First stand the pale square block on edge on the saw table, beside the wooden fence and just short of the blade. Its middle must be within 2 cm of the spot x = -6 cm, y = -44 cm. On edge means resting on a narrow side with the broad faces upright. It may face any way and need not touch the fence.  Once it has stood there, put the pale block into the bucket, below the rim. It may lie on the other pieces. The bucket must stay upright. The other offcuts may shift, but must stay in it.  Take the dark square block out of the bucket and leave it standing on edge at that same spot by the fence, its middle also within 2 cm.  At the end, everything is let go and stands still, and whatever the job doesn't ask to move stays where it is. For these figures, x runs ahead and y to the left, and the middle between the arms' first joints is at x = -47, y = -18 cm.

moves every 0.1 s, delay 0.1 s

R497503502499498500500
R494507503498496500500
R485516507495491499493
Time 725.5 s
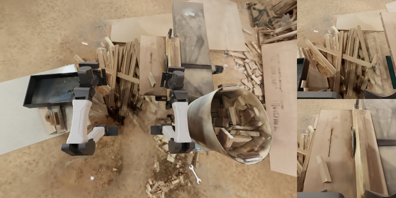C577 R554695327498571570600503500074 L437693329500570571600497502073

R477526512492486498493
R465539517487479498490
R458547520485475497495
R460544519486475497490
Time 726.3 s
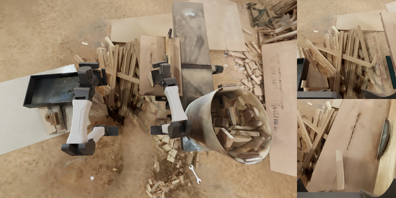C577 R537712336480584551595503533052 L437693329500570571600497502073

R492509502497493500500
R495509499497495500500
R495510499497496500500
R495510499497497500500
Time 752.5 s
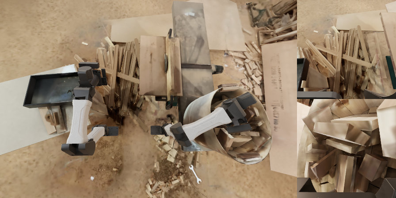C577 R634669269569566472428568484041 L437693329500570572600497502073

R505501498504508499500
R505499500502504499500
R505498501
R504498501
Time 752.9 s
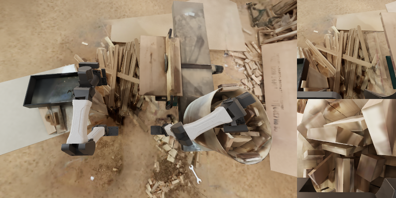C577 R635669268568567469428569490041 L437693329500570572600497502073

R504499501
R504499501
R503500501
R502500501
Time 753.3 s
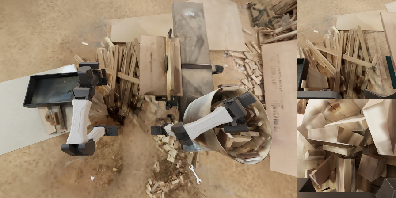C577 R635669268568567469428569491041 L437693329500570572600497502073

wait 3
R501502499
R503503498
R507508497
R511512498500498500500
R515517499
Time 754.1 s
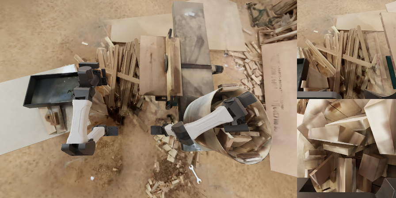C577 R636670268568567469428569491041 L437693329500570572600497502073

R517517501
R515511504502498499500
R513508505503498498500
R510507504502498499500
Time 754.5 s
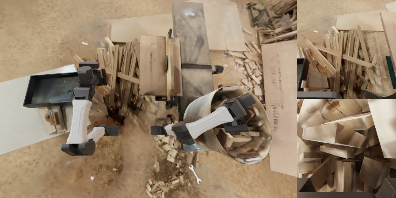C577 R639673267568566468428569490041 L437693329500570572600497502073

R507509504502498500500
R506508504502498501500
R505508503
R505508503501498501500
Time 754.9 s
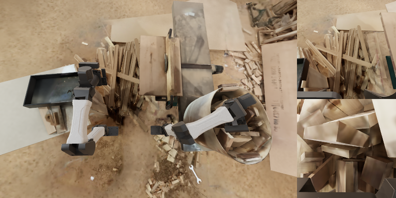C577 R640673268568566468429569491041 L437693329500570572600497502073

R505508503
R504507503
R502504502
R502501501
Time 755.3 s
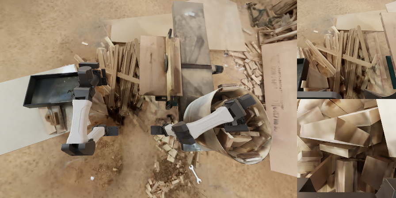C577 R641675268568567469428569490041 L437693329500570572600497502073

hold
hold
hold
hold
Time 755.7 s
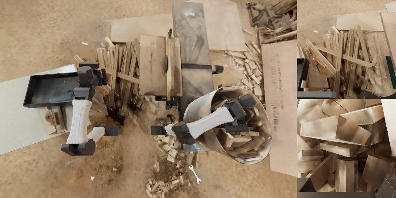C577 R641675268568566470428569490041 L437693329500570572600497502073

R499501500500500500460
R499501500500500500460
R499500500500500500473
R499500500500500500481
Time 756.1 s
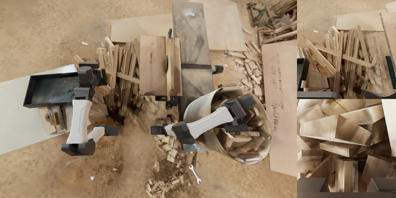C577 R641675268568566470428569490019 L437693329500570572600497502073

R499500500500500500482
R499500500500500500482
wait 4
R498498500
R497496500
R495489500501500498490
R493483501501500496490
R489469502502498493490
R485456501503498490490
R478440501505494486490
R471430500506492484484
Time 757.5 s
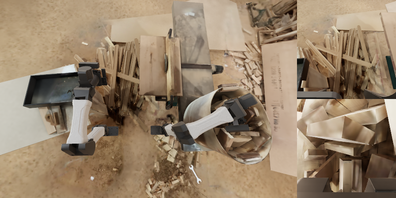C577 R641669270573563472433574491014 L437693329500570572600497502073

R465427499505487483487
R464424502505482481487
R461433507500476481487
R462438514496471481490
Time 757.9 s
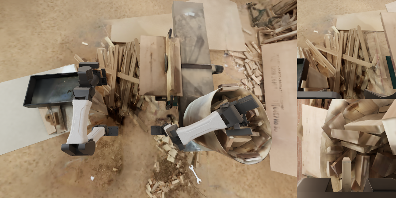C577 R632653269583554485444582484014 L437693329500570572600497502073

R462448520490465482490
R462459524485461483490
R461467527481459484490
R459471528479458485490
